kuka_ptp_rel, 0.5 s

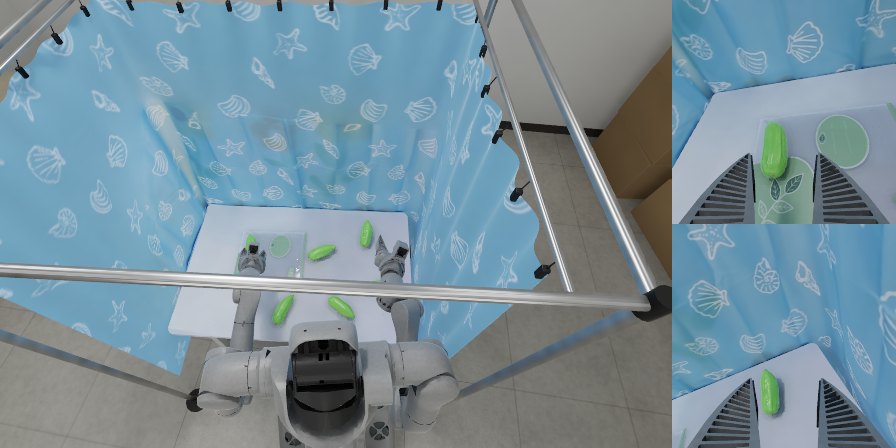R joints -73 4 2 -147 42 -56 -44, 511 -247 260, 83 -14 -54, -35 -89 -30, 71. L joints 58 10 2 -122 6 67 -1, 576 306 137, 74 15 -66, -3 -97 -25, 68. Camera -143 -28 1417, 55 -1 -84, -6 -100 -2

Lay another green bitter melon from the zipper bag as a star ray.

R: PTP_REL {A1 -10.89, A2 -0.35, A3 -0.95, A4 -7.97, A5 -3.17, A6 7.02, A7 3.82}
R: GRIP(71.6)
L: PTP_REL {A1 -8.31, A2 0.67, A3 2.46, A4 11.49, A5 0.81, A6 0.66, A7 0.55}
L: GRIP(67.6)
